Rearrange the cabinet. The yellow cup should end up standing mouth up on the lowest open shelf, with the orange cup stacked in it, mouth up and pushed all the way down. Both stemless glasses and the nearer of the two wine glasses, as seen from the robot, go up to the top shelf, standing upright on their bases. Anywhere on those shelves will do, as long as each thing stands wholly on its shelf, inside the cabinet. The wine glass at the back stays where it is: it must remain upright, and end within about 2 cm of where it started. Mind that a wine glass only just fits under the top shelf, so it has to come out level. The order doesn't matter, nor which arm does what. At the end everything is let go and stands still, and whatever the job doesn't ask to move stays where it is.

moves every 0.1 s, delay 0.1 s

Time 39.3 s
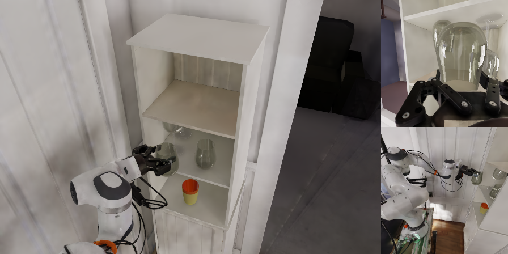C537 R480677443571519568431498573077e457655283

R519432495
R518431498497501500490
R515429499
R513427499
R513427500
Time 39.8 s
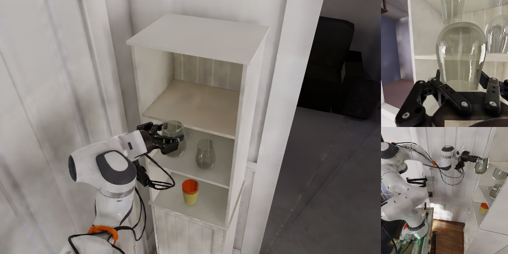C537 R487650439571520567432498573077e463649279

R514426502
R517436519
R519446535
R521466548
R523481555
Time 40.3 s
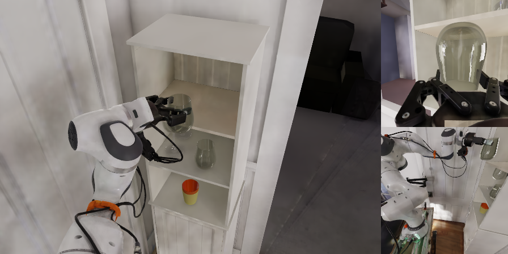C537 R493626441571522567431498573077e468642283

R519490554
R515496554
R513498554
R510498549
R511499550503499499490
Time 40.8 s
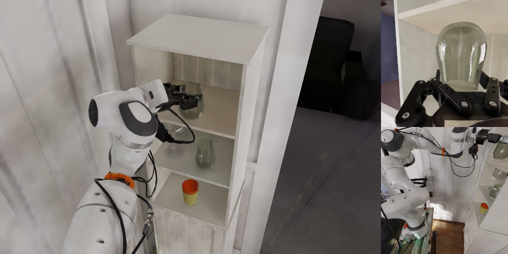C537 R502626458572524565433501574077e469637299

R512499552504500499490
R512498549504500500490
R513498551504499500490
R514498552504499500490
R512497549504499500490
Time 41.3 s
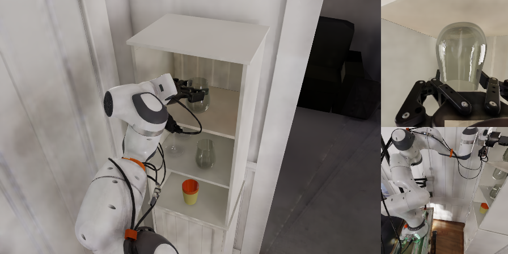C537 R508630473572524565433502574077e470636313

R513497549504499500490
R512495546504499500490
R510494543505499500490
R507492534505499500490
R504494529505499500490
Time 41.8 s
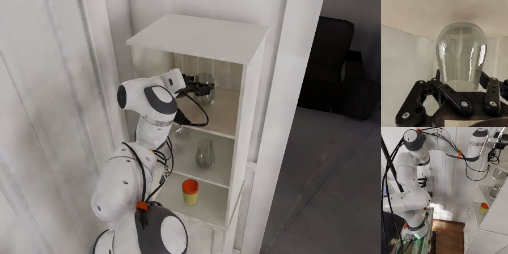C537 R513633487573523564433503574077e472637327

R502496524504498501490
R502497522504498501490
R501496518504499501490
R501496515505499501490
R500498511504499501490
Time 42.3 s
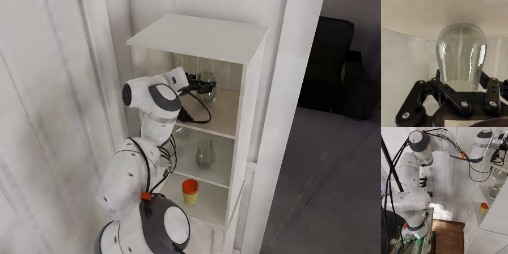C537 R515635493573523565433503574077e473638333

R499500509504499501490
R499502508504499501490
R499502508504499501490
R499502508504499501490
R500502508504499501490
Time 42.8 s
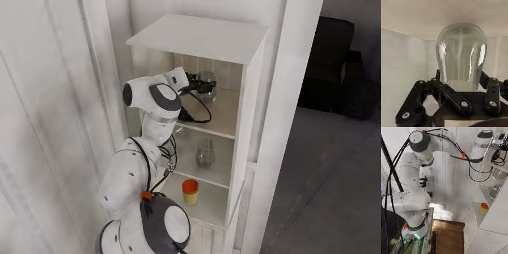C537 R515635493572523565433502574077e473638333

R500502508504500501490
R500502508503500500514
R500502507503500500512
R500502507503500500512
R500500505502500500507
R500496503
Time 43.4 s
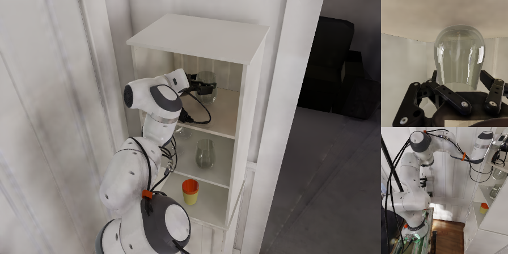C537 R515637495572522566432500574089e473638334

R500494501
R499494500
R499496499
R500498499
hold
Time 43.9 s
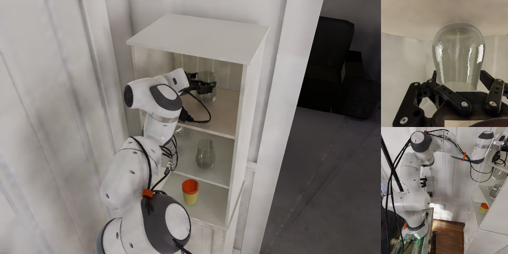C537 R515636495572521566432499574089e473639335

hold
R502500496
R502500493
R502500492
R501501492
R500503493
R500505494
R501505494
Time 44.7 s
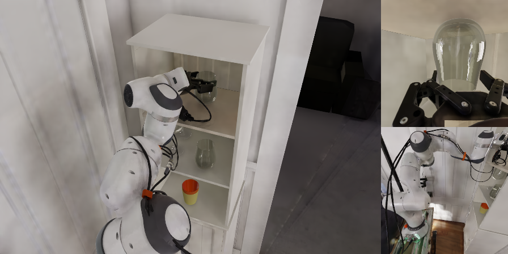C537 R515634495572520566432499574089e473638335

R501505494
R501505494
R501504496
R501502498
R501501499
hold
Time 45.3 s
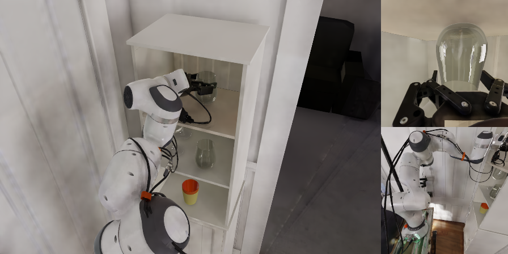C537 R515635493572521566433500574089e473638333

hold
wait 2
R491500489
R483500477
R474500468
R469501463
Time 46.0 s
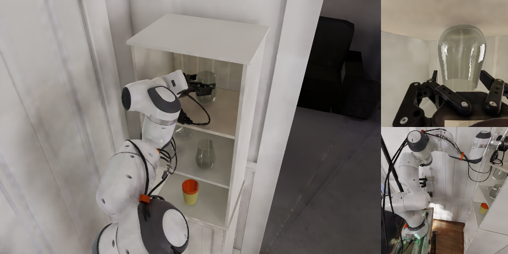C537 R511635489571521567432499573089e472637329

R468503461
R479502471
R484501468
R487500464500503499500
R486500457500503499500
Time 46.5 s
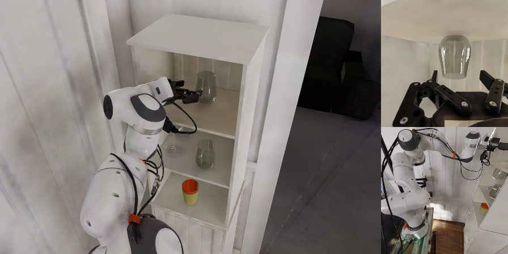C537 R501636479570523568430499572089e470636317

R489499463500503499500
R488500460500503500500
R489500458500504500500
R487500453499504500500
R490500461499503500500
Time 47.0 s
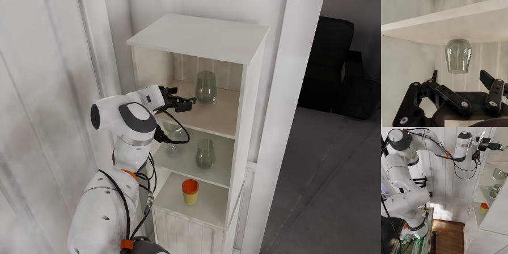C537 R496635466570524568430499572089e469636305

R489504459499503501500
R490508456499503501500
R488510451498503502500
R491508460499503501500
R494517464499503501500
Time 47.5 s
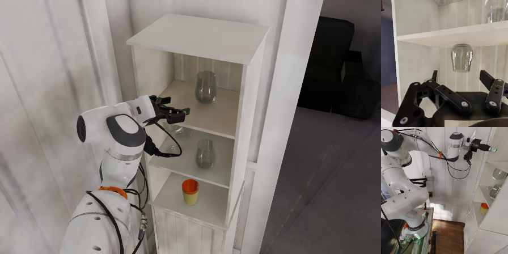C537 R490637452569525567431499572089e470637293

R497527468498503501500
R500534469498503502500
R503540475498503502500
R505543480499503502500
R507545486500502502500
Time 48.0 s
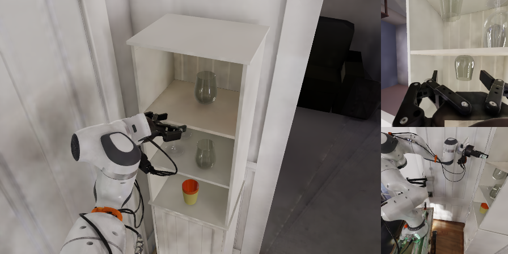C537 R489648443570528566431501572089e470640284

R505534492
R504535495500501502500
R504537496
R504543496
R503534497
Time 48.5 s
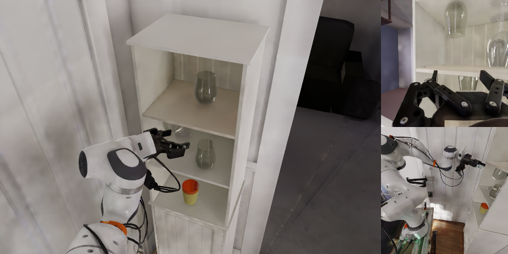C537 R491664441570531565432501573089e469642281

R504534497501501501500
R505535498501501502500
R506541499
R506532500
R509531507501502501500
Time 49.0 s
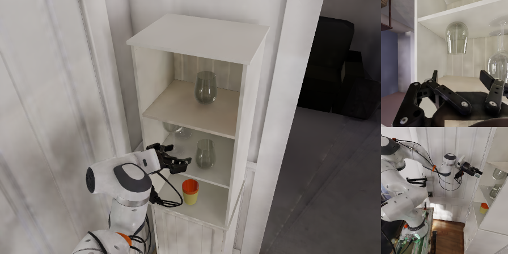C537 R493681440568534565431501573089e467644282

R511530515
R513532521501502501500
R511525519
R511518522
R509511524
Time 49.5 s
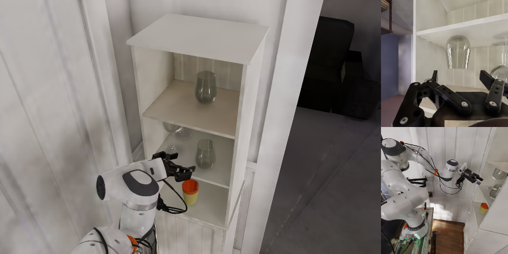C537 R496692444569535564432500573089e463646287

R508506525
R506503525
R504501523
R502500520
R500499517
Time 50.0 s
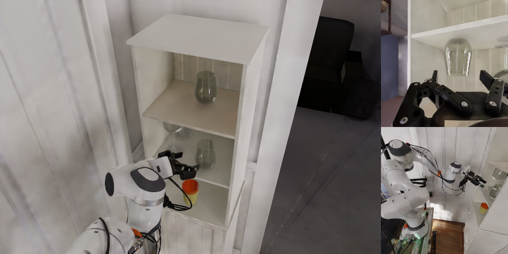C537 R500695450569536563432500573089e460647294

R501498515
R502498515
R504498515
R505498515
R503497514
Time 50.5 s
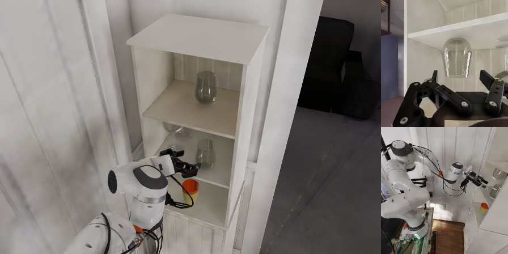C537 R502696453569536563432500573089e459647297

R501497512
R499497510
R498497509
R498497508
R499497507
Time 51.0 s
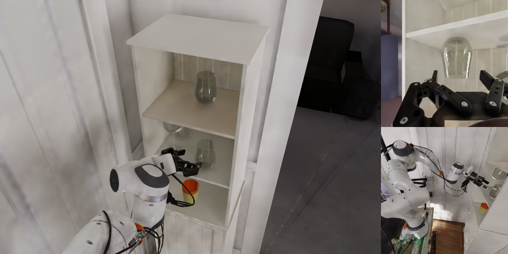C537 R502696454569535564432500573089e458648299

R500497505
R500498502
hold
hold
hold
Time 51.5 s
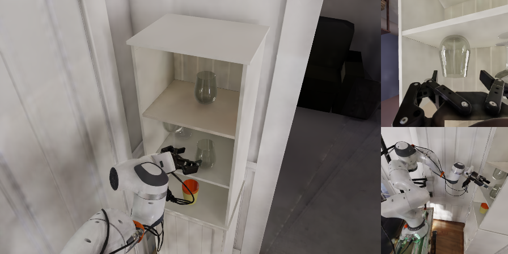C537 R502695456569534564433499574089e457649301

hold
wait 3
R507502509
R513502520
R522502528499499500500
R527501533
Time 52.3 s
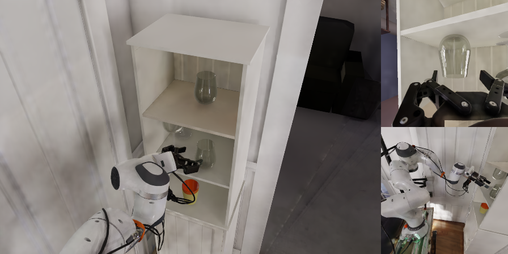C537 R504696458569534564433499574089e456649302

R521500526
R518499524
R514499521
R512499519
R511498518
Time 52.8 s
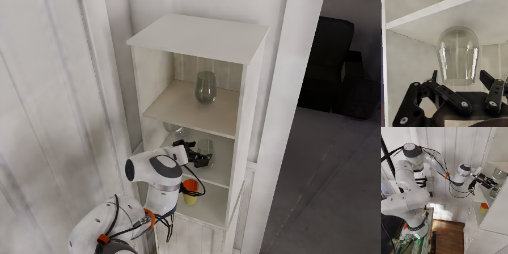C537 R513696466569534564433498574089e456650313

R510498516
R507498513498498499500
R503498510498498499500
R500498507498498499500
R498498505498498499500
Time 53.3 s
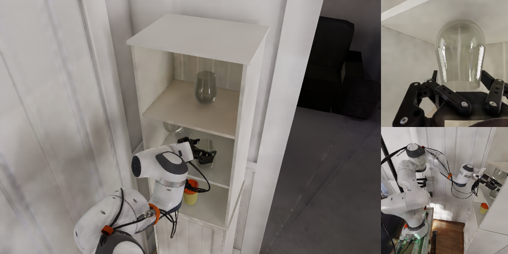C537 R516696470569534564433498574089e456651317

R498499504498498499500
R499498504498498499460
R499498503498499500460
R500499503498499500460
R500500502498500501460
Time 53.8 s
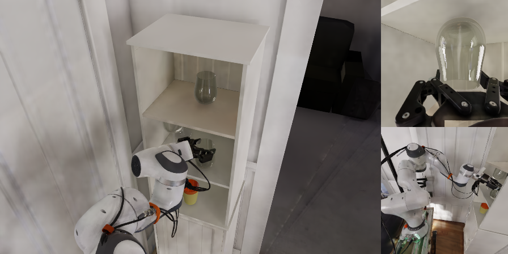C537 R516696471569534564432499573076e456650318

R500498501499500500460
R500496500499500500460
R501492496499500500460
R502489493
R502489492
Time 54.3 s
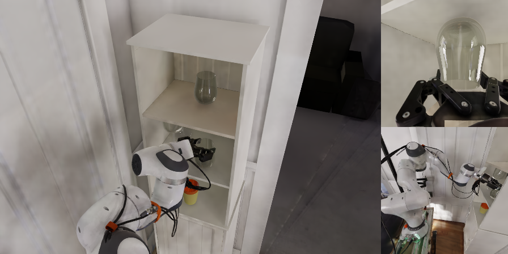C537 R516696471568535564431500573075e458649318

R502490492
R501492492
R501494493
R501495493
R501495493
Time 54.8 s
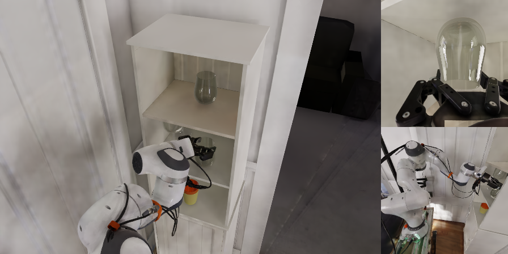C537 R516694471568535565431500572075e458648318

R502496493
R502497493
R502499495
R501500498
hold
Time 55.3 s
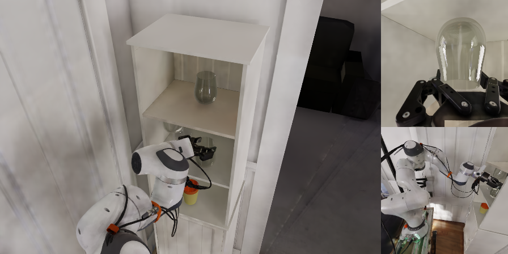C537 R516693469568535564432500573075e459647316

hold
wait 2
R494500488
R487499474
R478498463
R472497457
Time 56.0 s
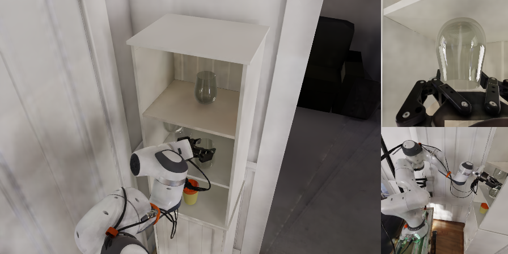C537 R514693465568535564432500573075e459646311

R473498460
R474496461
R476495461
R479493464503502500490
R479482459503502500490
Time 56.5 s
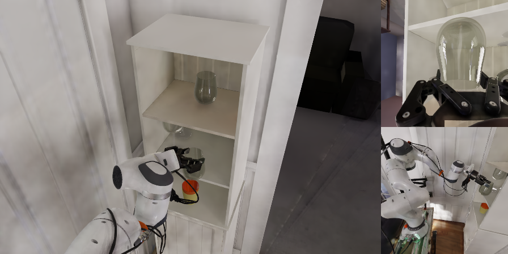C537 R504692452568536564431502572075e461645296

R479471455504502500490
R487452460503501500490
R495439467
R506429478
R514426486
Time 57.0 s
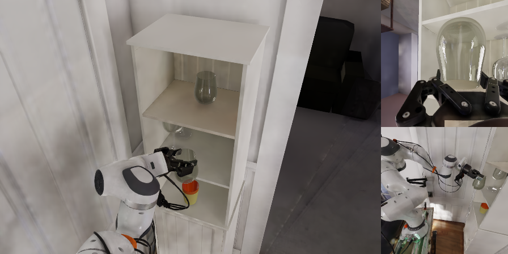C537 R498679438569535564431501573075e467644280

R516424492
R514422494
R512422494
R510422493
R509424495
